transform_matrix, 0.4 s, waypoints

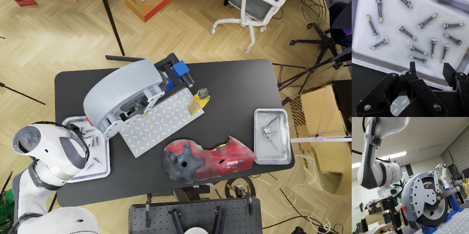R 525 438 106, 1 -2 -100, 95 31 0, 49. Camera 461 135 904, 15 -15 -98, -13 -98 13
matrix: -0.308 0.951 0.009 0.525 0.951 0.308 -0.021 0.438 -0.023 0.002 -1.000 0.106; gripper: 0.049

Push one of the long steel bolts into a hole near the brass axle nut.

matrix: -0.307 0.952 -0.005 0.541 0.952 0.307 -0.003 0.455 -0.001 -0.006 -1.000 0.090
